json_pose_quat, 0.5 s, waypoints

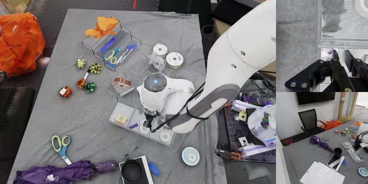R 513 -7 44, -2 1 -100, 33 94 0, 19. Camera 555 261 852, 3 -45 -89, -100 -6 0
{"arm": {"position": [0.513, -0.007, 0.044], "rotation": [0.011, -0.167, -0.986, -0.003], "gripper": 0.019}}

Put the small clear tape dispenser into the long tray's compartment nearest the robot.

{"arm": {"position": [0.516, -0.008, 0.037], "rotation": [0.000, -0.167, -0.986, -0.001], "gripper": 0.017}}
